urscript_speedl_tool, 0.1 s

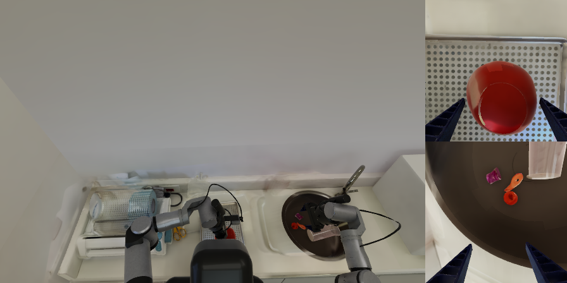R 442 1130 515, -15 92 37, 17 39 -91, 72. L 25 1145 442, 34 94 1, 13 -3 -99, 103. Camera 1191, -2 72 69, 100 3 0

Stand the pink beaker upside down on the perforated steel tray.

speedl(in_tool([0.044, 0.018, 0.022, -0.07, 0.19, -0.06]), a=5) # right
rq_move(65) # right
speedl(in_tool([0.000, 0.000, 0.000, 0.00, 0.00, 0.00]), a=5) # left
rq_move(0) # left
